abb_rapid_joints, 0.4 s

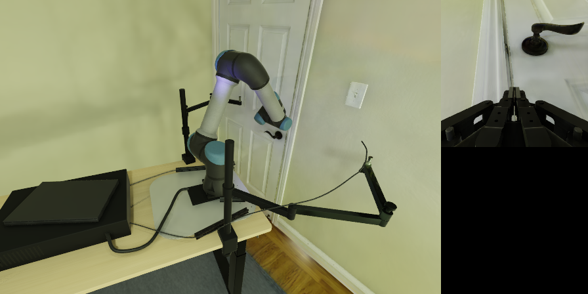R joints 20 -64 116 -183 -85 184, 375 -572 127, 31 -59 -75, 93 34 11, 1. Camera -810 220 752, 82 -24 -52, -28 -96 0
MoveAbsJ [20.1,-64.1,115.8,-183.3,-85.1,184.4], vmax, fine, tool0;
g_MoveTo 1.3;

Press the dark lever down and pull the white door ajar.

MoveAbsJ [32.6,-49.5,112.7,-198.8,-90.6,196.4], vmax, fine, tool0;
g_MoveTo 0.1;
